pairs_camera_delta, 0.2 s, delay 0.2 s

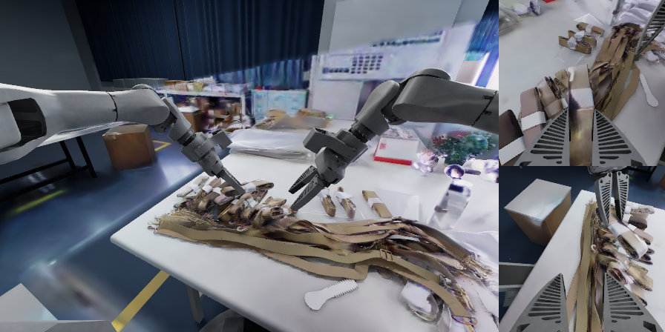R 135 95 603, -54 71 46, 11 -48 87, 70. L -38 74 720, 59 64 49, 33 37 -87, 40. Base. Camera 608, -1 -89 -46

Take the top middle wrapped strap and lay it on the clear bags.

R: grip=+1 | L: position x=+25 y=+17 z=-34 rotation rx=+2.3 ry=+8.0 rz=+6.2 grip=-10
